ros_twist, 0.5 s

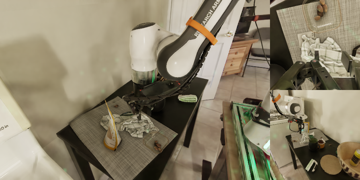R 458 150 127, 0 1 -100, 56 83 1, 46. Camera 282 573 542, 38 -76 -54, -91 -42 -4

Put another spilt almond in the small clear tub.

twist: {linear: {x: 0.120, y: -0.068, z: -0.006}, angular: {x: -0.01, y: 0.00, z: -0.47}}
gripper: {position: 0.047}
